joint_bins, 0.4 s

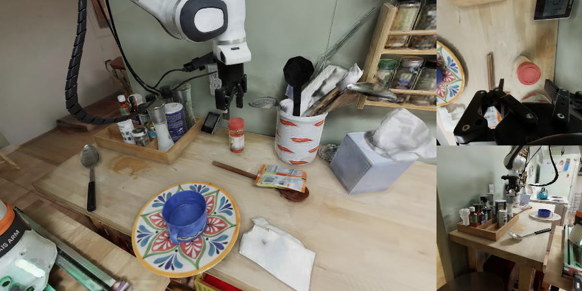R joints -5 21 -22 -108 11 128 61, 572 -271 158, 2 0 -100, 100 -8 2, 79. Camera 22 -546 469, 69 43 -58, 48 -87 -8

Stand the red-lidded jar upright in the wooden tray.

129 134 128 135 129 126 130 230
